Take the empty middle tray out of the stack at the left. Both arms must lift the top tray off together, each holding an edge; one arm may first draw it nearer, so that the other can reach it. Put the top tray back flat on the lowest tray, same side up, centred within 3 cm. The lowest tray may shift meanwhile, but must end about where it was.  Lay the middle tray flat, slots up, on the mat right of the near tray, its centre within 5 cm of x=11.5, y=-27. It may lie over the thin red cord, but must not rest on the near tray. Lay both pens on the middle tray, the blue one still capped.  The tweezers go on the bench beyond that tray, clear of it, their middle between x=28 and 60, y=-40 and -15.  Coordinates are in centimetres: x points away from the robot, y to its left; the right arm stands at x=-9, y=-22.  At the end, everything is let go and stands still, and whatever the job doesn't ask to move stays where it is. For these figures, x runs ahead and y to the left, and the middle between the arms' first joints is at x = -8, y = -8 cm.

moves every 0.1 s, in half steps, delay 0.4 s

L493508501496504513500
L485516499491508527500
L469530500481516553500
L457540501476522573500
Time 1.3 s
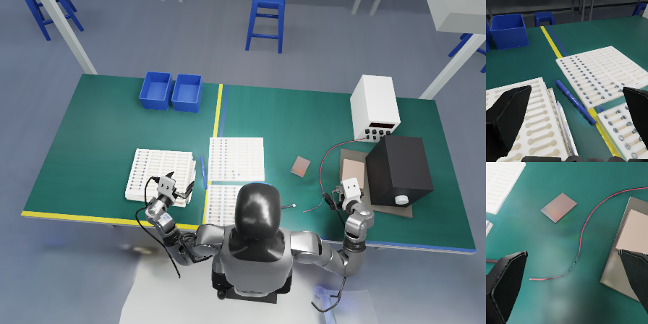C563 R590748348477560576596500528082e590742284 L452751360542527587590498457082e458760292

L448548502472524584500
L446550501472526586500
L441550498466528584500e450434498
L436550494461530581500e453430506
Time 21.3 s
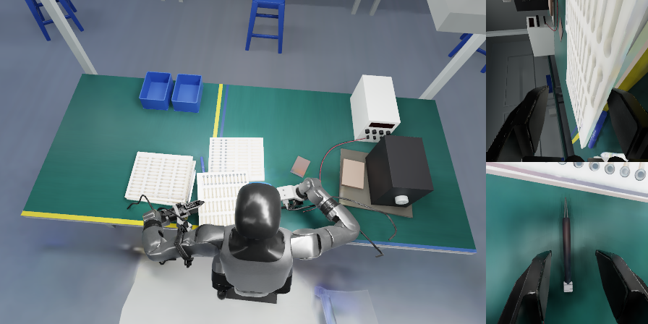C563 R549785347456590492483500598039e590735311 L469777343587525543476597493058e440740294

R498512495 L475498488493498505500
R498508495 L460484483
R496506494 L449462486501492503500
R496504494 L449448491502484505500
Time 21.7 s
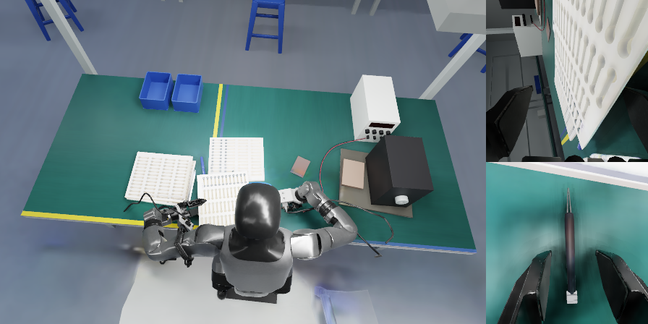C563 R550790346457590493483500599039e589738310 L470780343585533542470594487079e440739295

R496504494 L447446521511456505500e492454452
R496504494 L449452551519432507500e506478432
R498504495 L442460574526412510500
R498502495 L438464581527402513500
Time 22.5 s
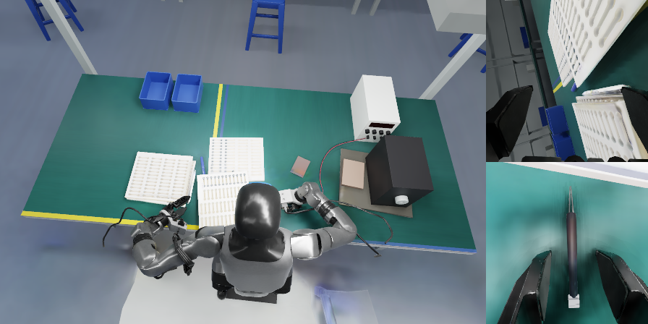C563 R550791346457590492483501599039e589738310 L454772346556536574471593476080e440733281

L444504515458440500500
L448514493431458487500
L453518477414472472500
L456518472410474465500
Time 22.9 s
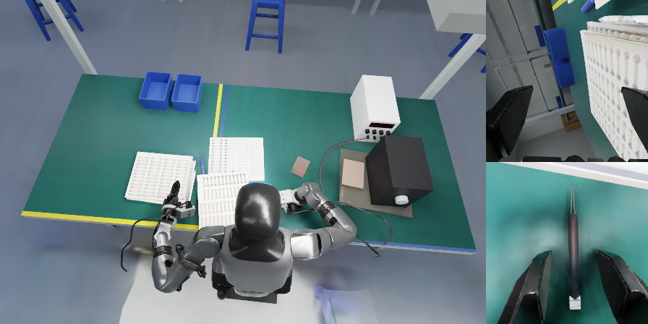C563 R549791346457590492483501598039e589738310 L443768358500529596480594472080e449743272

L456520467407474464500
L452522461403474462500
L458530462415476465500
L467542462426478469500
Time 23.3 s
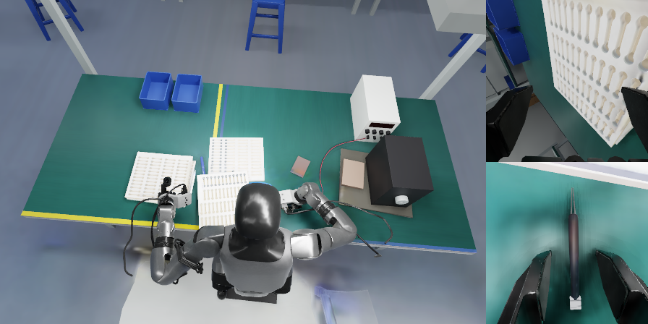C563 R549791346457590492483501598039e589738310 L433771359481565574496574433080e445742279

L482548469453486482500
L490544475471492491500
L498530481487498496500
L499512493
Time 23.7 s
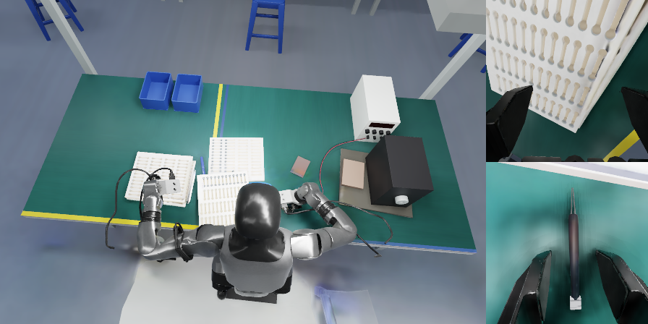C563 R549791346457590492483501598039e589738310 L425774356490595528517530406080e437732295

L500502496
hold
hold
hold
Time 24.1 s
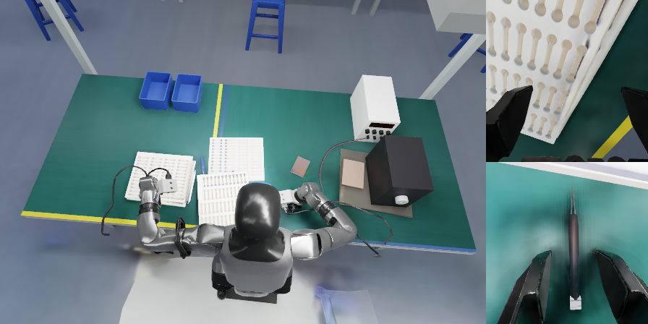C563 R549791346457590492483501598039e589738310 L423781353495599512523513404080e437731301

hold
hold
hold
hold
hold
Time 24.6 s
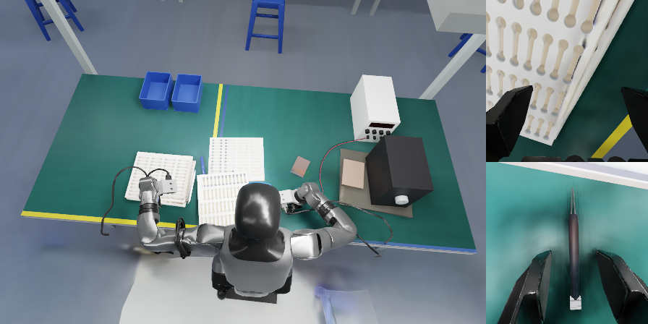C563 R549791346457590492483501598039e589738310 L423781352495599511523512404080e437731301

R502500501500502500461 L500510500
R502500501500502500461 L500520500
R500500500500502500476 L500536500499502502500
R499500502500500500494 L499548497
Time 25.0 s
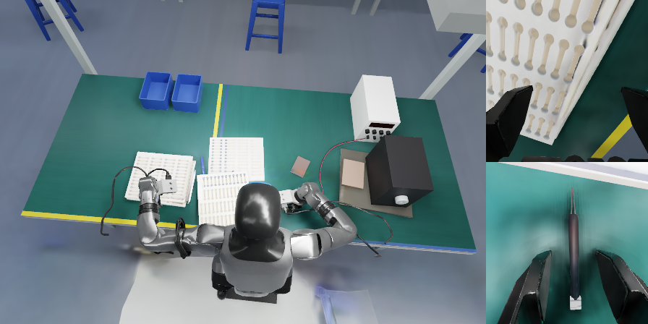C563 R549791346457590492483501598039e589738310 L423781352495599512523512404080e437731301

R499490502500500500494 L497542496
R499480502500500500494 L495534496
R497456514500508500494 L495518493
R497438525502514501494 L494510488
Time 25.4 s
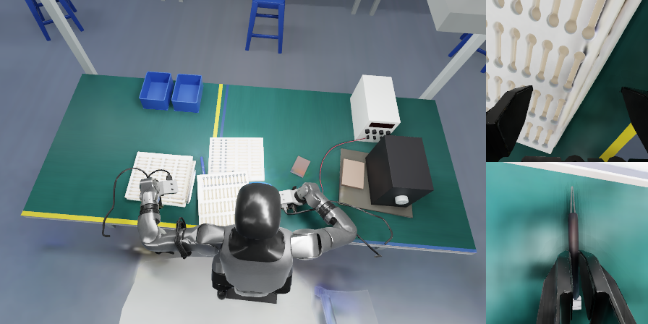C563 R550792345457590492483501599008e589738310 L424784353497599513523513404080e438732301

R494448562501540503494 L496506471
R496468591501560503494 L497502461
R498486619499580502494 L499494457506502501500
R505496627498588499494 L498488459511502501500
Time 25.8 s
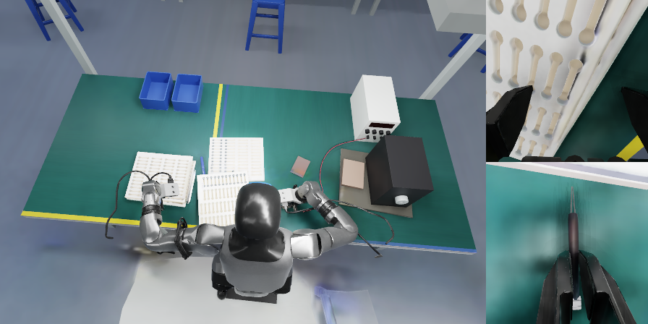C563 R550788347458590493486501599008e589737311 L424789352496599512523513404080e438735301

R508500631496590498494 L500476478529502505500
R515502630496592498494 L501464498545502508500
R520512614497582496494 L499458515560504514500
R522524597497572496494 L496458522567504517500
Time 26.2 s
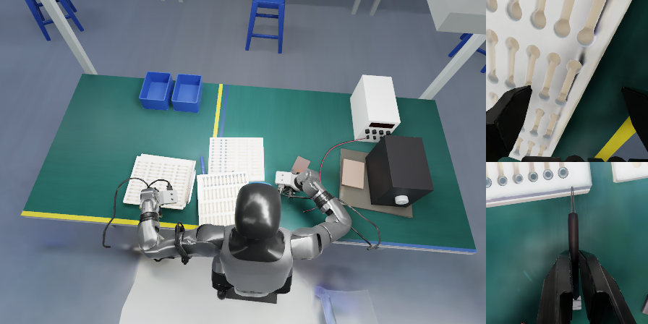C563 R548782363456590509520500598008e584738318 L423790344494599513521514403080e438733294

R520540559498546495494 L496468522568506520500
R515550529500522496494 L498476519568506520500
R510536512502506496494 L499486511568506520500
R502518510 L502492505566506519500
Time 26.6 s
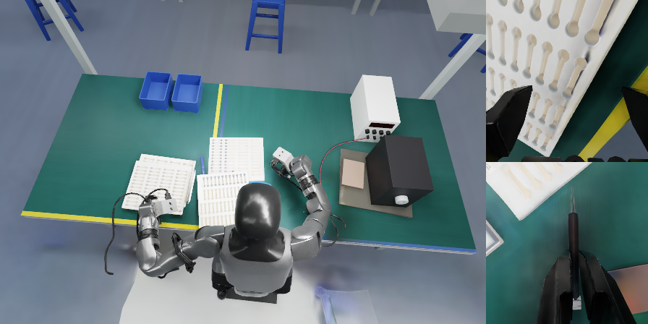C563 R547783384465590527565502576008e570738330 L423786341491593537522538410080e440734281

R499502511 L501498503561506516500
R495496511504496497494 L505504503557508515500
R494494508 L508506511541506511500
R495494506 L510510516525504508500
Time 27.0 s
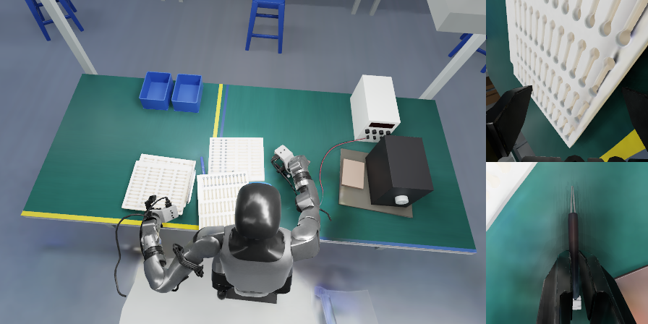C563 R550791389471591530577503564008e563738334 L422782344483566573516575435080e448740271

R495494506504496497494 L509508518512504503500
R493494505504496497494 L509510513
R493494505 L509510504
R496496503 L508508502
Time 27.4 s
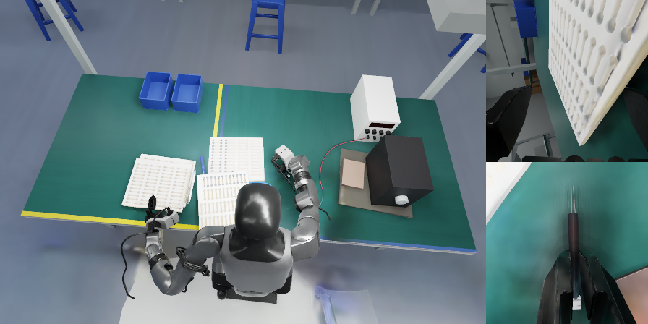C563 R550792389471591531577503564008e562737334 L422781346481537591507593463080e452746270

L505506498
R499498502 L505506498
R499496502 L505506498
R499498502 L505506498
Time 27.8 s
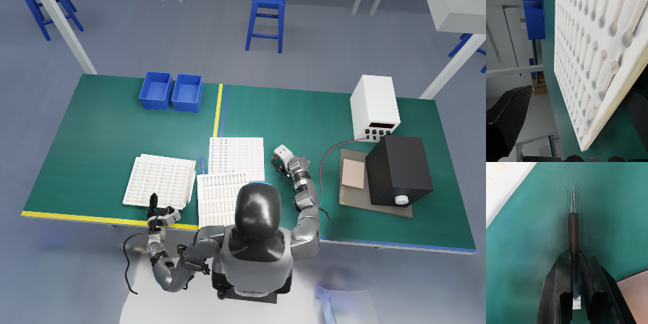C563 R550792390471591531576502565008e562737334 L422781349481533592507594468080e453748272

L504504497
L504504497
L504504497
L503504499
L503504499
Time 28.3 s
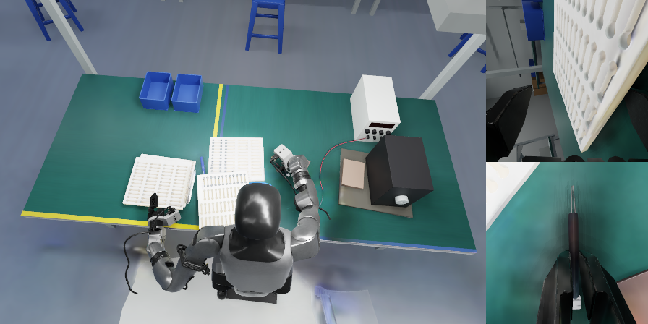C563 R549791390471590532575501566008e562737334 L423781349481533592506594467080e453748272

L503504499
hold
hold
hold
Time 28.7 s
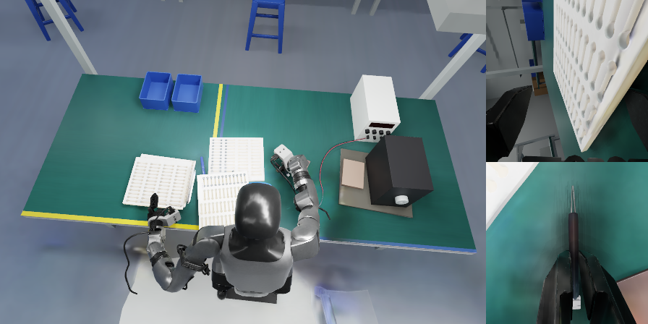C563 R549791390471591532576501565008e562737334 L423781349481533592506594467080e452748272

R500500500500500500530 L501500498500500500460
R500500500500500500530 L502498496502500501460
R500496500500500500521 L499486497510498503460
R500492500 L498480499514500507460
R503468499 L496478498516500508466
R507446499503502499500 L497478496516500508483
R531426482509508504500 L495484493514500507489
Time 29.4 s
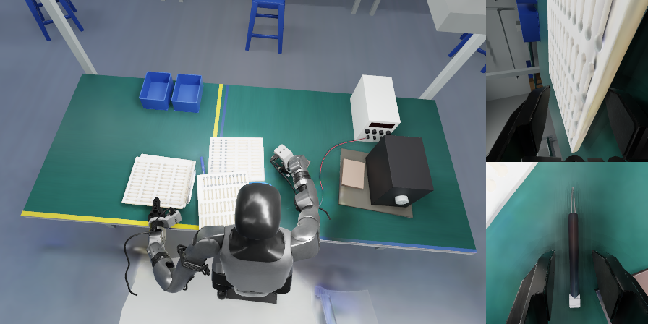C563 R550791390472591531576501565034e562737334 L423783348482535592506594465041e453748272

R551420463514514511500 L495482493514500507490
R579414443524520518500 L494480495513500506490
R585408439534520526500 L495478496513500506490
R599404437539524525500 L504460500516502503490
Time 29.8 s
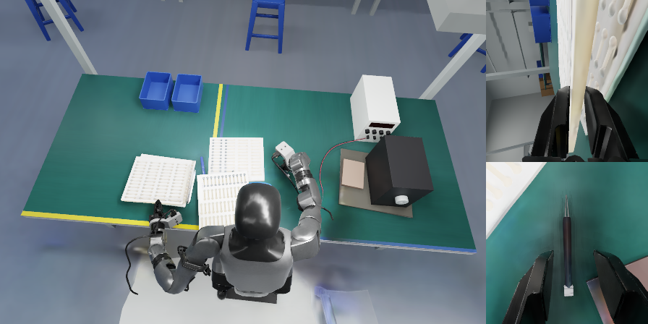C563 R551785390472590534576499565036e566737333 L424780347482527595502596473011e454748271

R604396441542524527500 L513444502517504502491
R608394441543526525500 L550440511518514500491
R613394441544526524500 L581442517516522499491
R592412456536520517500 L613458519512528499491
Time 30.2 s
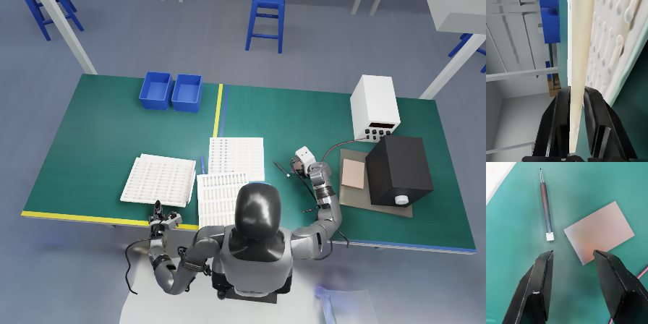C563 R568773380471583548584498554036e582741319 L425778346482521596499598478010e454748270

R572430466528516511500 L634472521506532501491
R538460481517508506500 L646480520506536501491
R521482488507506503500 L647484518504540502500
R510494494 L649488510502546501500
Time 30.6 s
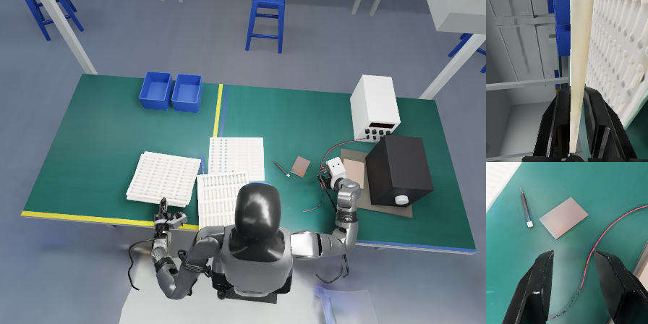C563 R586758369469565569592501540036e590742301 L435771347492515599498599485010e457747266

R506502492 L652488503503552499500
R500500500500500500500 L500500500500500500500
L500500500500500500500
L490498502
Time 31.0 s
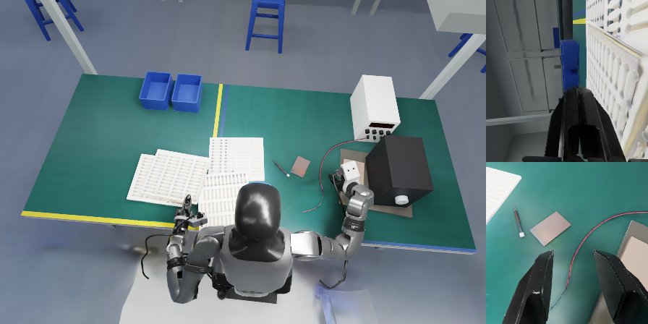C563 R592751366471557577593500535036e591742297 L459768350514514598495599487000e461748264

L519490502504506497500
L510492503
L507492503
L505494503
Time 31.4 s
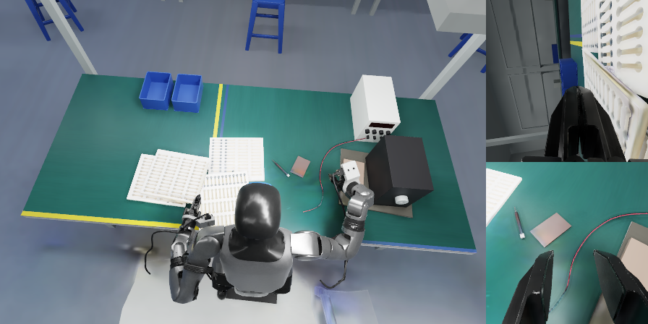C563 R592751366470556577593500536036e591742297 L467769350522516596492599486000e461748264

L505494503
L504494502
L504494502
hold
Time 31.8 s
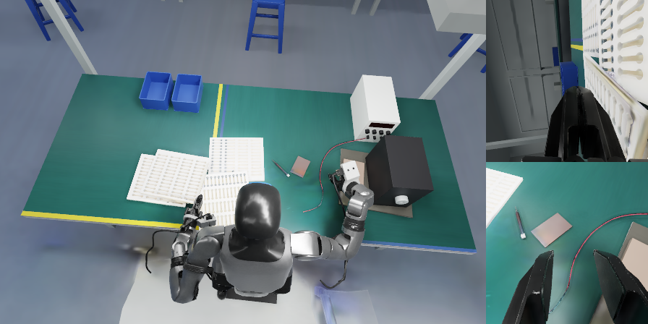C563 R592751366470556577593500536036e591742297 L468769350524516596492599486000e461748264

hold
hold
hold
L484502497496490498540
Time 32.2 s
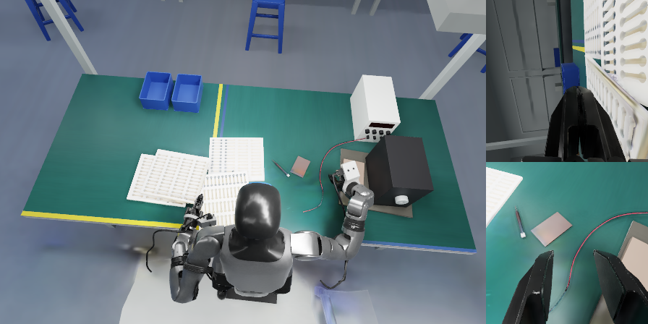C563 R592751366470556577593500536036e591742297 L469768350524515596493599487000e461748264

L468506493493480497540
L434510486484460492540
L409512482478444490530
L401518483479444488517
L405524485483448489506
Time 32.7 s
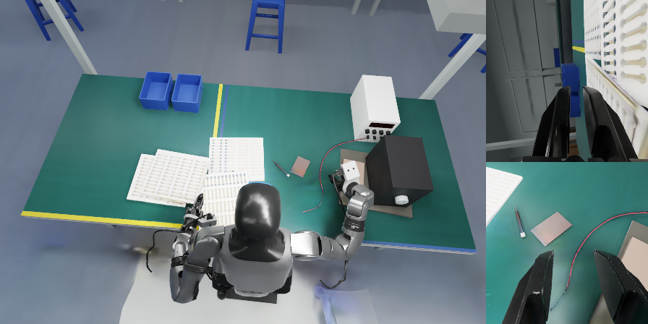C563 R592751366470557577593500536036e591742297 L468768350523515596493599486021e462748264

L427538496487466494500
L445548504493480497500
L467544508494492499500
L480534504
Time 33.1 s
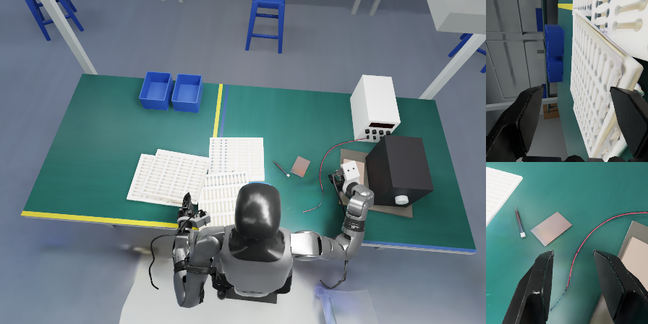C563 R592751366470557577593500536036e591742297 L454771348496526597505597474060e466748261

L493520501
L496510498
L496504498
L496504498
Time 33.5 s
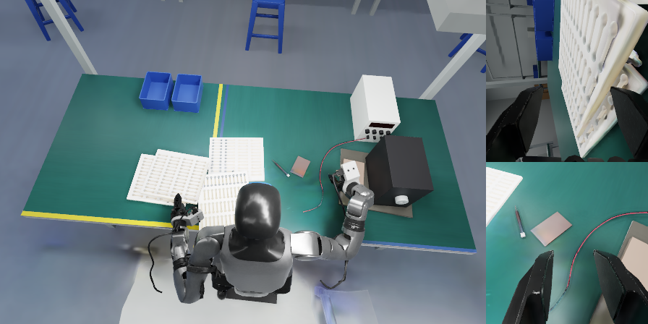C563 R592751366470557577593500536036e591742297 L446777349485529594510595472060e465751264

L496504498
L496502498
hold
hold
L496504498
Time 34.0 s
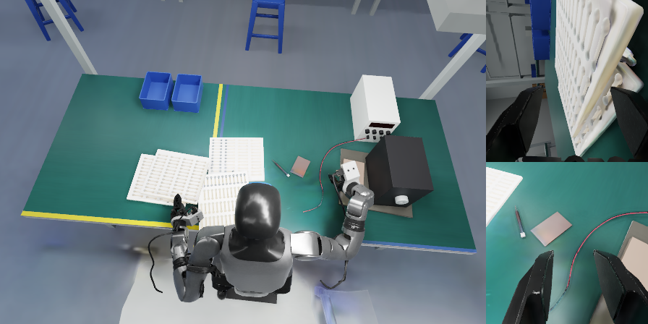C563 R592751366470557577593500536036e591742297 L445779349485530594511595471060e465751265

L494508499
L492508507
L492508516
L492506525
L492506530
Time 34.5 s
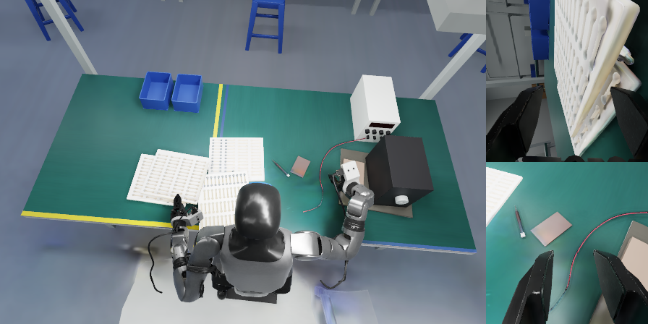C563 R592751366470556577593500536036e591742297 L445780349485531594511595471060e465752265

L493506523
L497506516
L498504508
L500502504
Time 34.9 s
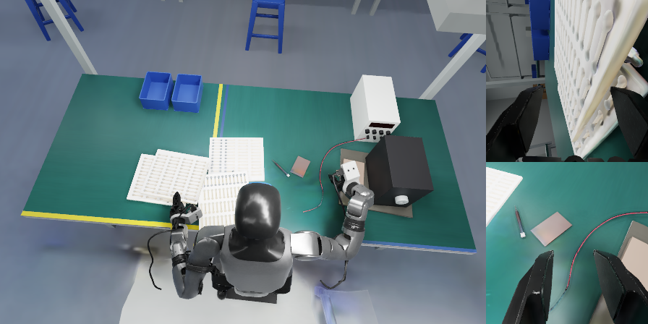C563 R592751366470556577593500536036e591742297 L444780353485530594510595471060e464753268

hold
hold
L500498500502500501460
L501496498505500503460
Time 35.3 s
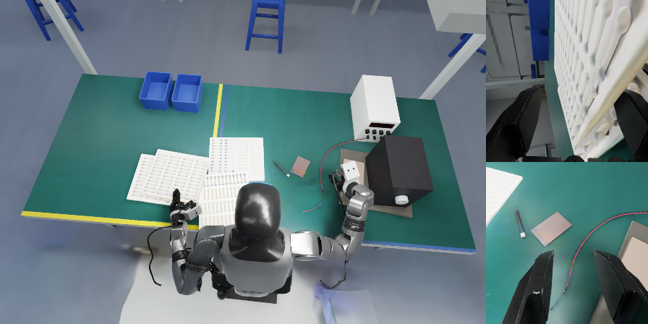C563 R592751366470556577593500536036e591742297 L443781355484530594510595471060e463755270

L501492498510502507460
L503490495513502511473
L505490494514502511488
L505500489508502511491
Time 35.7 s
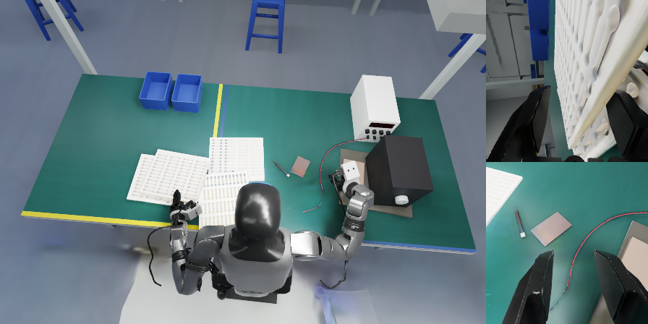C563 R592751366470556577593500536036e591742297 L443781355484530594510595471037e463755270

L504498491507502508491
L503492493508502506491
L506474496509504504491
L508460497509504504491
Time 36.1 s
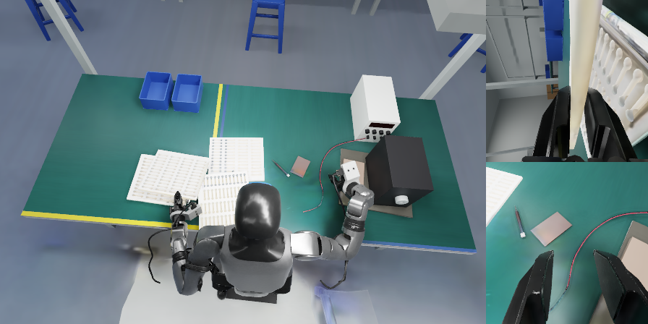C563 R592751366470556577593500536036e591742297 L443778355484520597503598480010e463755270

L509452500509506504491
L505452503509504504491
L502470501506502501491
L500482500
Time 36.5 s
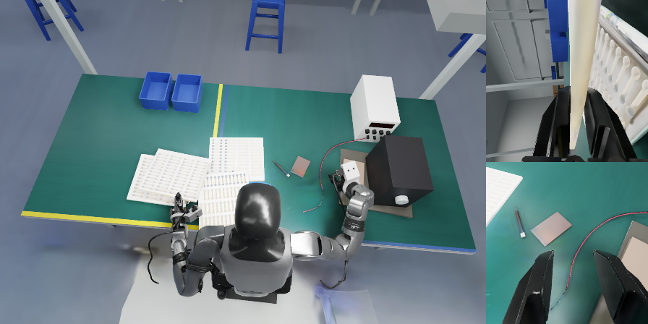C563 R592751366470556577593500536036e591742297 L444776354485516597499599483010e464754269

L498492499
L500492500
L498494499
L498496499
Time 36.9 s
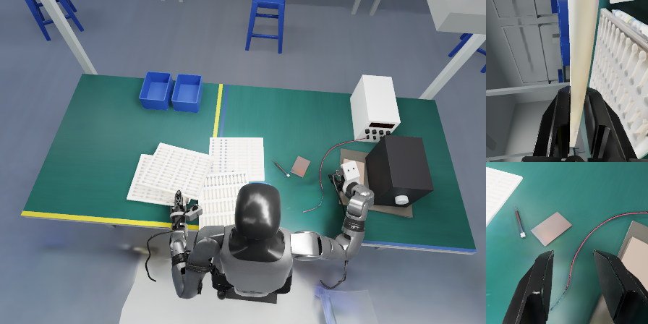C563 R592751366470556577593500536036e591742297 L445771354487513598496599487010e463753268

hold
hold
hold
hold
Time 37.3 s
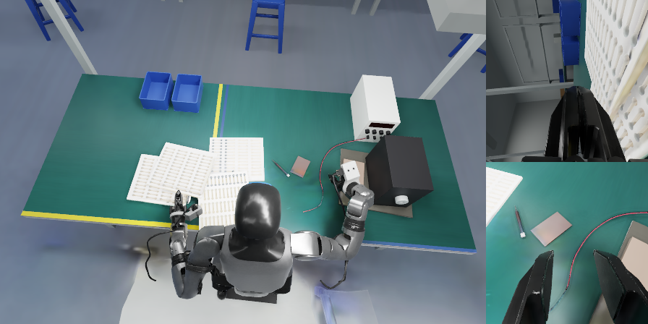C563 R592751366470556577593500536036e591742297 L445770354487512598497599488000e463753268

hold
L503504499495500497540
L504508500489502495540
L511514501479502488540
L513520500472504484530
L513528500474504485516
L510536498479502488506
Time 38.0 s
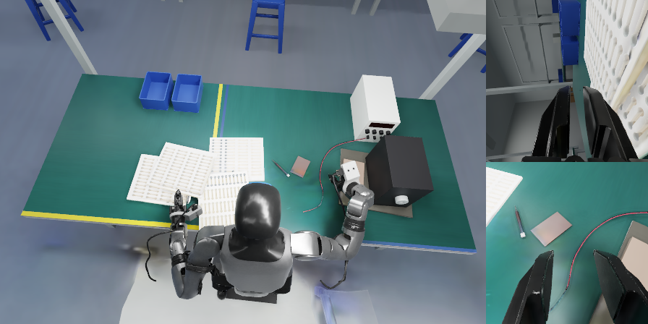C563 R592751366470556577593500536036e591742297 L445770354487514598498599486021e463752267

L505542504488500492500
L504546511494500495500
L499538520
L499528526
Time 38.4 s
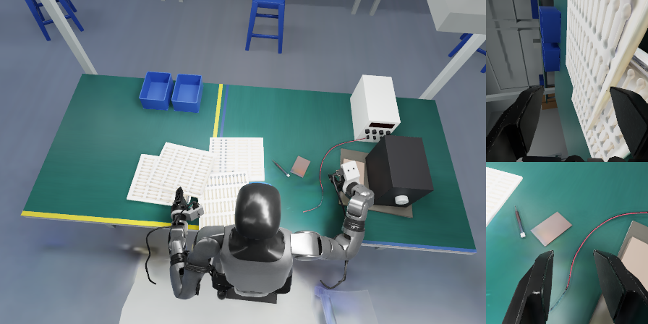C563 R592751366470556577593500536036e591742297 L448773354492528596505596472059e462752268

L499518530
L499512530
L497510530
L497510530
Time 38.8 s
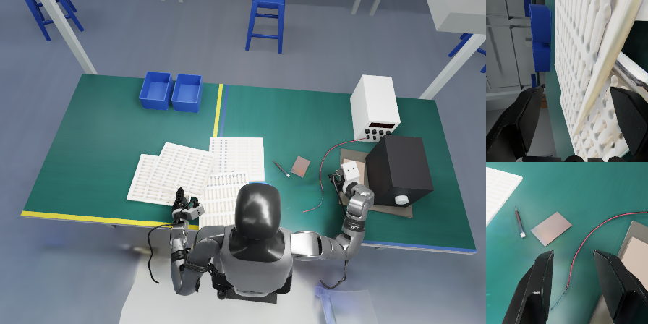C563 R592751366470556577593500536036e591742297 L447779357492531595509595470060e461754271

L498510523
L500508518
L500508509
L502506505
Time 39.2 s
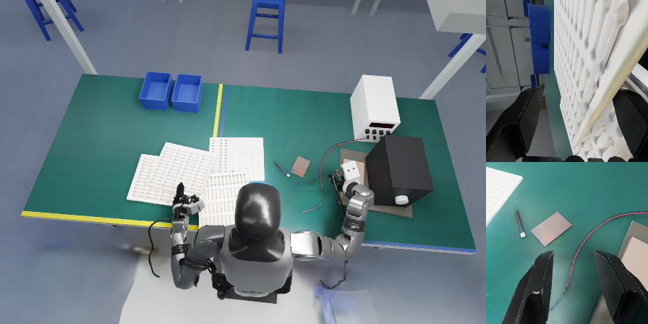C563 R592751366470556577593500536036e591742297 L447780362492531595509595470060e460756275

L501504503
L501502503
L501502503
L501502503
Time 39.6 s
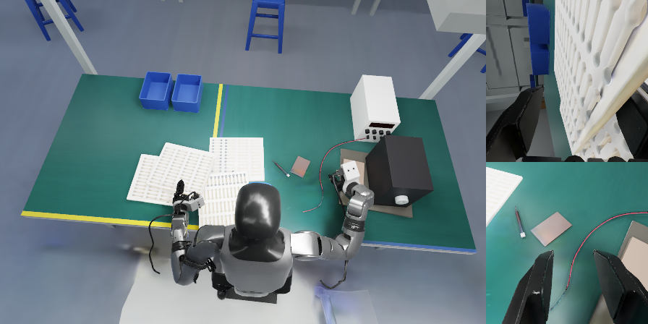C563 R592751366470556577593500536036e591742297 L447781365492532594509595469060e459757278

L501502503
hold
hold
hold
hold
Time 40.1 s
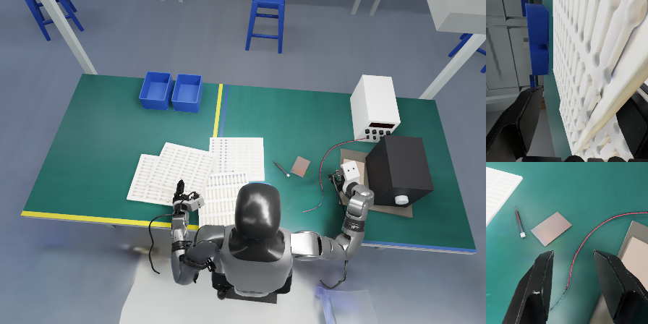C563 R592751366470556577593500536036e591742297 L447781365492532594508595468060e459757278

L500498500501500503460
L501496498503500504460
L502492496506500505460
L504488497508500506473
L504488495509500509487
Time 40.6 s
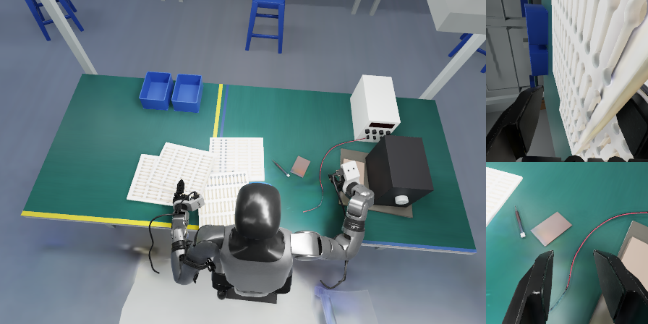C563 R592751366470556577593500536036e591742297 L447781365492533594508594468053e459757278

L503498488505500509490
L503500488503500508491
L505498489504500506491
L503496493505500504491
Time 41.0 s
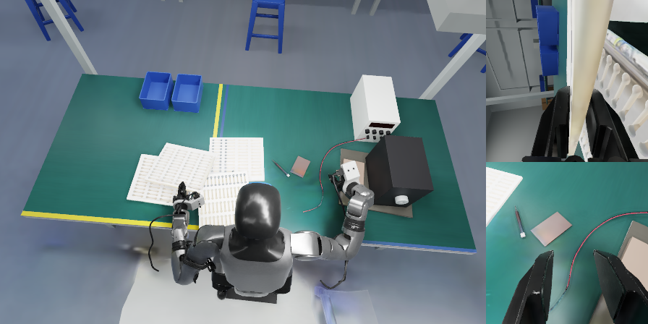C563 R592751366470556577593500536036e591742297 L447778366491526596503597475011e460757278

L504494495507500503491
L503490499510500503491
L503492499511500501491
L501496498509500500491
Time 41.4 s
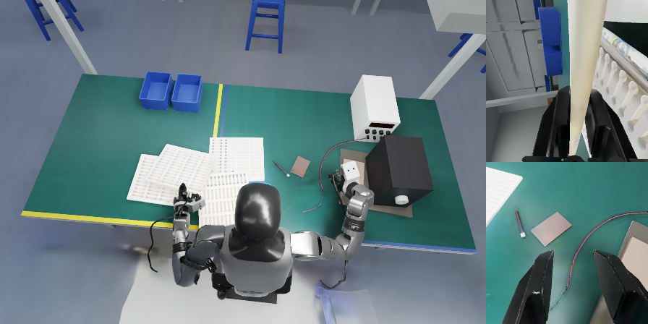C563 R592751366470556577593500536036e591742297 L448778364490524597498597476010e460757277

L501498498506500501491
hold
hold
hold
